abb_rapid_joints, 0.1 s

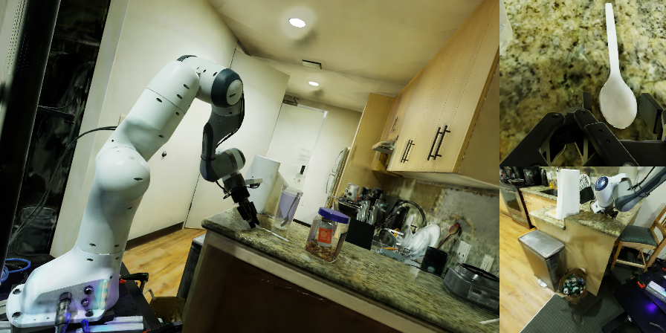R joints -10 18 33 -122 -68 119 -53, 591 63 13, 34 -62 -71, -88 -48 0, 52. Camera -222 -663 330, 69 72 -8, 71 -64 29
MoveAbsJ [-10.4,17.7,32.8,-121.5,-68.4,118.8,-52.9], vmax, fine, tool0;
g_MoveTo 51.6;

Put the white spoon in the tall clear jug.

g_MoveTo 11.4;
